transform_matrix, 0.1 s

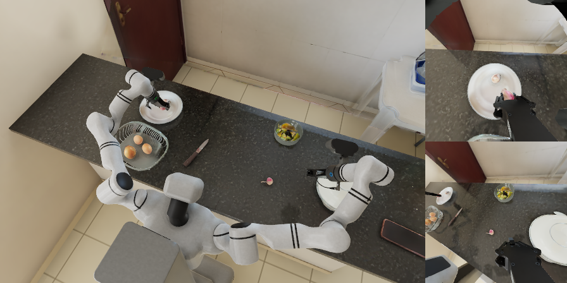R 355 -380 169, 27 38 -88, 34 -90 -29, 0. L 494 344 88, 38 2 -92, 5 -100 0, 34. Camera -226 -222 1146, 50 21 -84, 38 -92 0
right matrix: 0.902 0.335 0.273 0.355 0.218 -0.898 0.382 -0.380 0.374 -0.285 -0.883 0.169; gripper: 0.000
left matrix: 0.922 0.046 0.384 0.494 0.041 -0.999 0.022 0.344 0.385 -0.005 -0.923 0.088; gripper: 0.034

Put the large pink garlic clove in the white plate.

left matrix: 0.919 0.107 0.381 0.502 0.097 -0.994 0.044 0.381 0.383 -0.004 -0.924 0.086; gripper: 0.027
